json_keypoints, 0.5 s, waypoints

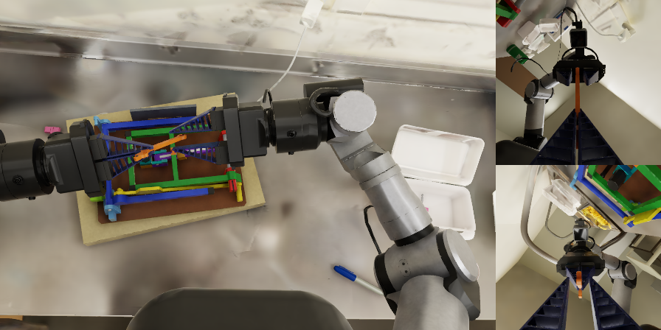R 399 43 247, -6 97 -23, -75 -19 -63, 28. L 371 86 265, 24 -97 4, 75 21 63, 5. Camera 142 10 878, 32 -13 -94, 1 -99 14
{"right": {"points": [405.9, -73.7, 274.1, 417.1, 47.5, 261.9, 380.8, 38.2, 231.5]}, "left": {"points": [342.7, 202.6, 259.8, 380.6, 88.8, 272.9, 361.7, 83.4, 257.1]}}

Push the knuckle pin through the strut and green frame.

{"right": {"points": [380.6, -101.7, 277.4, 400.8, 17.5, 257.1, 362.4, 8.4, 226.6]}, "left": {"points": [342.5, 202.4, 259.8, 378.5, 88.0, 271.2, 363.5, 83.8, 258.7]}}
